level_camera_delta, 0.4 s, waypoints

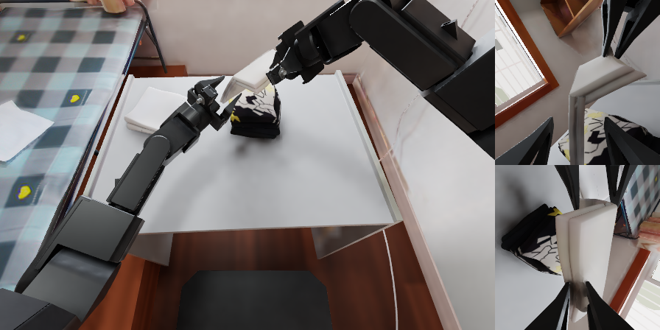R 66 326 444, -50 75 44, -56 -67 49, 17. L -44 369 429, 65 -12 75, 71 45 -54, 54. Base. Camera 572, 0 86 50, 100 0 0

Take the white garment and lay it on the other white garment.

R500500500500500500483 L507500507500500500501 B500500500
